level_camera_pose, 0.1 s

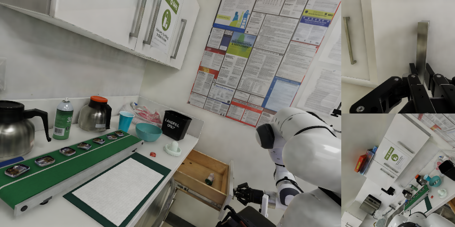R 548 553 851, -88 31 36, -28 -95 13, 16. Camera 432, 7 23 97, 96 -29 0
R637638463412531536472405513016

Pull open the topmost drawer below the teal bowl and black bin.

R638639463413535535468406513046
